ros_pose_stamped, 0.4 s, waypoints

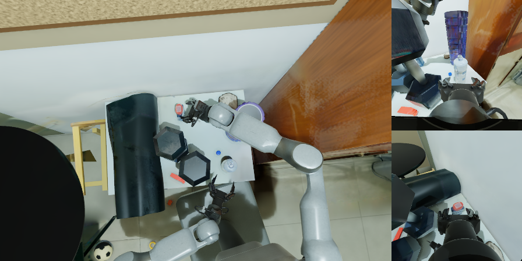R 723 37 165, 40 42 -81, 75 -66 3, 72. L 343 -56 115, 64 -54 -55, -65 -76 0, 89. Camera 404 78 1421, 16 -5 -99, -30 -95 0
right_pose: {position: {x: 0.7231, y: 0.0371, z: 0.1650}, orientation: {x: -0.866, y: -0.395, z: -0.285, w: 0.114}}
right_gripper: {position: 0.0722}
left_pose: {position: {x: 0.3432, y: -0.0557, z: 0.1145}, orientation: {x: 0.826, y: -0.303, z: 0.446, w: 0.163}}
left_gripper: {position: 0.0886}

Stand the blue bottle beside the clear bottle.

right_pose: {position: {x: 0.7468, y: 0.0557, z: 0.1138}, orientation: {x: -0.887, y: -0.348, z: -0.285, w: 0.108}}
right_gripper: {position: 0.0717}
left_pose: {position: {x: 0.3434, y: -0.0556, z: 0.1146}, orientation: {x: 0.826, y: -0.303, z: 0.446, w: 0.163}}
left_gripper: {position: 0.0893}
